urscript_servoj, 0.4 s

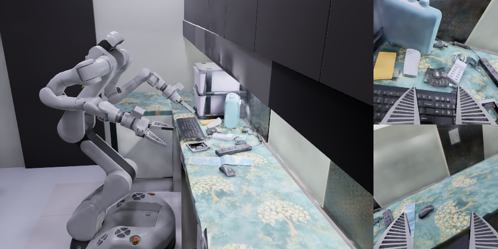R joints -123 16 13 -167 21 -29 10, 351 -267 238, 93 0 -36, -12 -95 -30, 119. L joints 81 10 -48 -147 -74 75 23, 400 412 158, 76 4 -65, 26 -93 25, 79. Camera 618 -1758 854, -11 93 -34, 99 12 0
servoj([-2.1381, 0.2732, 0.2222, -2.9214, 0.3700, -0.5124, 0.1728]) # right
rq_move(3) # right
servoj([1.4216, 0.1754, -0.8446, -2.5666, -1.2836, 1.3160, 0.4081]) # left
rq_move(88) # left

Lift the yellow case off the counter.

servoj([1.2531, 0.4714, -0.7988, -2.2346, -1.6470, 1.3754, 0.7940]) # left
rq_move(85) # left
